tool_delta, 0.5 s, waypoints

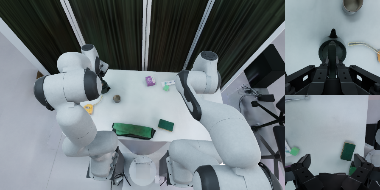R 287 829 458, 1 100 -2, -7 -2 -100, 85. L -296 1003 674, 1 100 0, -32 0 -95, 10. Camera 1141, 1 88 48, 100 -2 0

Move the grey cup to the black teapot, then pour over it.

L501502509500499503490
